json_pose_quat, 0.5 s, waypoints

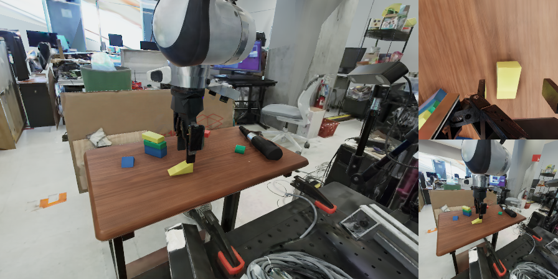R 529 107 51, 0 0 -100, -99 10 1, 64. Camera 112 300 294, 78 -48 -40, -50 -86 7
{"arm": {"position": [0.529, 0.107, 0.051], "rotation": [0.001, 0.670, -0.743, -0.002], "gripper": 0.064}}

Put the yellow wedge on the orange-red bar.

{"arm": {"position": [0.532, 0.106, 0.020], "gripper": 0.058}}
